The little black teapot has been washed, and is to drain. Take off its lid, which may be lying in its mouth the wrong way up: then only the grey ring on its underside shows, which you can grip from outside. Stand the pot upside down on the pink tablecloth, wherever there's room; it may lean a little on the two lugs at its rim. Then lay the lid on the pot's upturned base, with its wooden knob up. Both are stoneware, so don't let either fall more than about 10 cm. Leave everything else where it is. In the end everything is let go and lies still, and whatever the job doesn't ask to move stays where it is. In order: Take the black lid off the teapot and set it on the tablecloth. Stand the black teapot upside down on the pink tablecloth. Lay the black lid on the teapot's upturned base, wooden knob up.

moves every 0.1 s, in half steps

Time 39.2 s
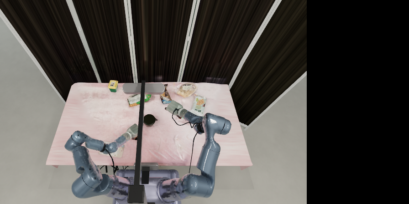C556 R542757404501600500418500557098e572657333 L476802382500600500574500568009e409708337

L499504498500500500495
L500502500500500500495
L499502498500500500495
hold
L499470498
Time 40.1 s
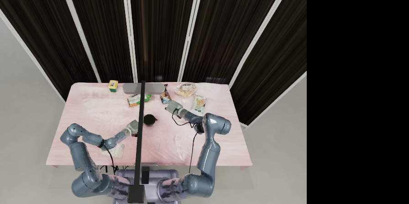C556 R542757404501600500418500557098e572657333 L477785383500600500574500568009e410693341

L538448551507502501495
L538466546505502502495
L543476551507504501495
L545488556508504503495
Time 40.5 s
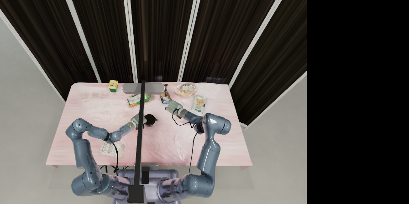C556 R542757404501600500418500557098e572657333 L484780393498600503574499567009e418688345

L549492555507504501495
L552492551507504501495
L547494551507504501495
L542494545506504499495
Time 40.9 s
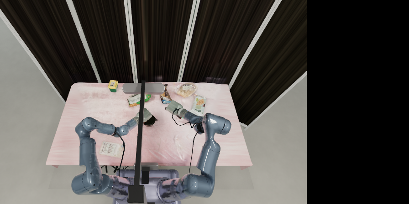C556 R542757404501600500418500557098e572657333 L493779403497600508576497565009e426689347

L530494533
L521508521
L517518514503500501495
L513520509
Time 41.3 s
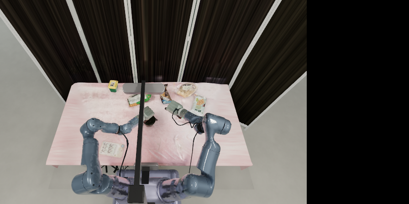C556 R542757404501600500418500557098e572657333 L497781408497600509576496565009e431692348

L510516508
L508512507
L507510506
L507508506
